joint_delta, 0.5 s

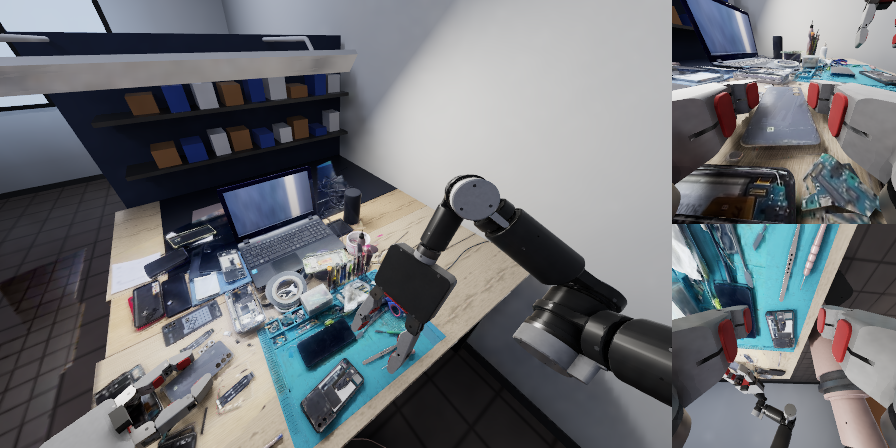R joints -35 99 -136 74 62 -107 -63, 334 -100 98, -26 34 -91, -81 -59 1, 105. L joints -54 -85 47 -90 -112 82 111, 316 355 27, 78 -60 -17, -62 -79 -4, 70. Torso joints 15. Base. Camera 77 1 691, 78 -1 -62, -2 -100 0

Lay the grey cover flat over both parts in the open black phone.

R500500500500500500500501 L522459506456512491501499 B500500500
